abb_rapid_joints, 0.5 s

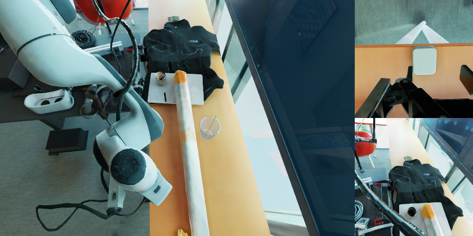R joints -60 61 5 -65 -5 126 -57, 414 -632 82, -2 2 -100, -2 100 2, 67. Camera 511 -707 763, 3 45 -89, 100 -6 0
MoveAbsJ [-60.1,61.2,5.4,-65.3,-4.6,125.6,-56.8], vmax, fine, tool0;
g_MoveTo 66.7;

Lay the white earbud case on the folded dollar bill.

MoveAbsJ [-60.1,63.6,5.6,-62.8,-4.6,127.0,-57.4], vmax, fine, tool0;
g_MoveTo 66.2;
